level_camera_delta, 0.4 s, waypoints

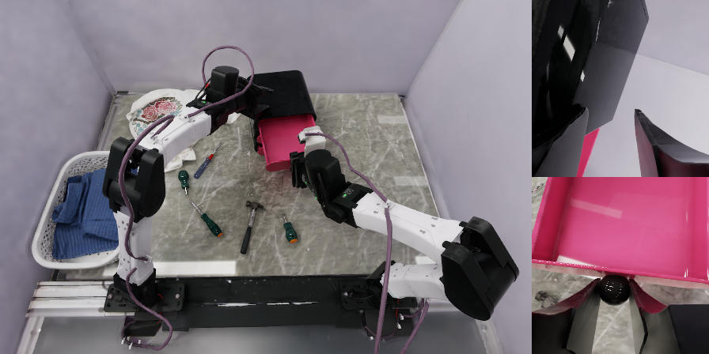R 105 703 445, -28 43 86, 95 0 31, 31. L 12 643 643, 50 46 73, 25 -89 38, 49. Camera 860, 2 86 50, 100 -2 0

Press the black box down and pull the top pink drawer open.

R497496497501501500516 L487465485495500504501
